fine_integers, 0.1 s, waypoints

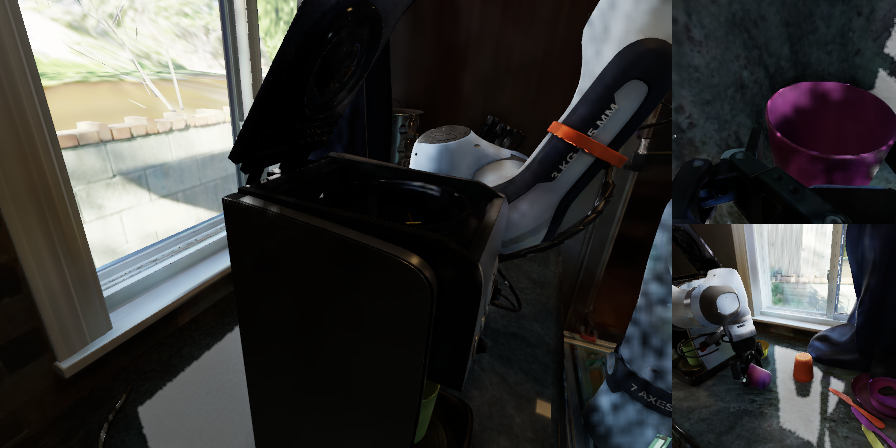R 335 -29 28, 2 -15 -99, 99 14 0, 86. Camera 240 538 446, 41 -83 -39, -90 -44 0
33457,-2853,2755,19853,22873,-1523,8557

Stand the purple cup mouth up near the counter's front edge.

33452,-2836,2848,19837,22844,-1495,4848
